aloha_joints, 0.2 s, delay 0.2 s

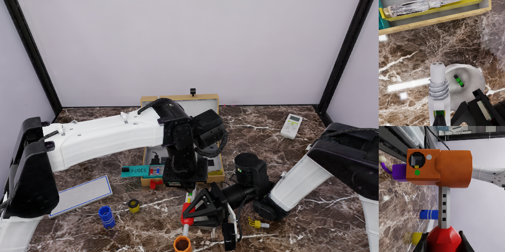R joints 51 117 43 61 -65 -99, 157 6 99, -40 91 -9, 2 11 99, 30. L joints -61 125 117 -73 -2 -54, 227 2 116, 8 -12 -99, -12 -99 11, 0. Camera -169 -1 663, 76 0 -65, 0 -100 -1
[-1.064, 2.179, 2.033, -1.277, -0.031, -0.949, 0.00, 0.898, 2.050, 0.748, 1.064, -1.134, -1.727, 0.31]

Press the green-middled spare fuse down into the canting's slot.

[-1.069, 2.185, 2.009, -1.253, -0.032, -0.952, 0.00, 0.898, 2.061, 0.750, 1.106, -1.142, -1.716, 0.18]
